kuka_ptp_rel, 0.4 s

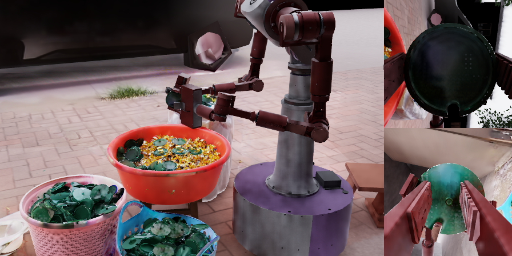R joints 145 -93 -98 -78 96 65 -24, 427 36 767, 29 95 10, 32 0 -95, 25. L joints 48 94 -73 -104 -74 45 -16, 421 59 761, 49 -87 0, 0 0 100, 76. Camera 541 1834 1284, -10 -93 -34, -99 11 0

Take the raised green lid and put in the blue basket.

R: PTP_REL {A1 0.00, A2 4.90, A3 -0.77, A4 -13.84, A5 -13.74, A6 -2.79, A7 17.87}
R: GRIP(54.9)
L: PTP_REL {A1 -1.89, A2 -3.31, A3 4.31, A4 -8.71, A5 20.35, A6 3.45, A7 -17.95}
L: GRIP(63.3)
